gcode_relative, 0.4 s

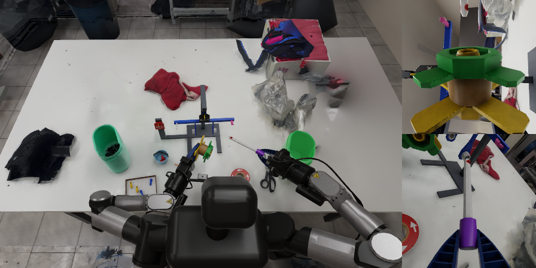R 348 -224 176, 68 58 -45, 73 -45 52, 22. L 391 64 162, 86 -49 14, 12 -8 -99, 44. Camera -125 43 1157, 51 0 -86, -1 -100 -1

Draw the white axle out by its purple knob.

T1 G91 G1 X39.9 Y8.3 Z-5.0 A5.2 B1.8 C-4.7 S0.0
T2 G91 G1 X0.0 Y0.0 Z0.0 A0.0 B0.0 C0.0 S19.8
